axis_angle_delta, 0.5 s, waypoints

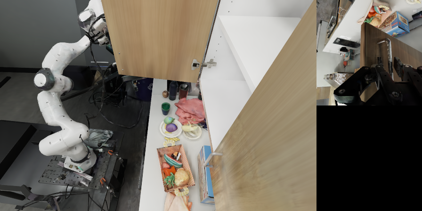R 296 371 588, 52 -63 -57, 77 64 0, 28. Camera 573 -356 1057, -8 65 -76, 99 12 0

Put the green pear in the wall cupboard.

position: -7.7 2.0 1.3; rotation: 0.33 0.42 0.84 11.0; gripper: 2.8
